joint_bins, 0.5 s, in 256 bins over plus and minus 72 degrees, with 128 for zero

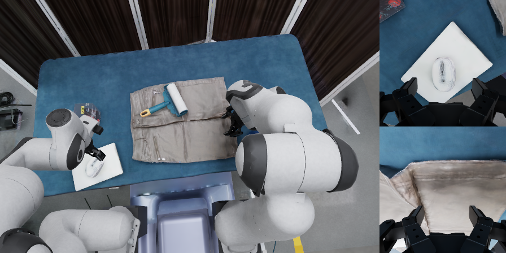R joints 10 7 -17 -150 52 140 -9, 394 -231 66, -1 48 -88, -100 -3 -1, 70. L joints -4 -25 23 -170 24 140 -19, 278 339 122, -10 7 -99, -47 -88 -1, 85. Camera 39 -47 1116, 32 -2 -95, -5 -100 1

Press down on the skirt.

128 133 129 129 133 129 123 211 92 153 135 144 91 152 159 254
